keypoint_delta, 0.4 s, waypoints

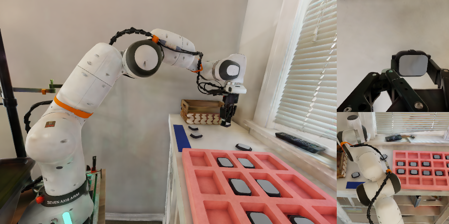R 334 224 695, 1 100 1, 76 -2 65, 52. Camera 286, 2 26 97, 100 -7 0

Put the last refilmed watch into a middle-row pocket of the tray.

R492483431529499522464502473
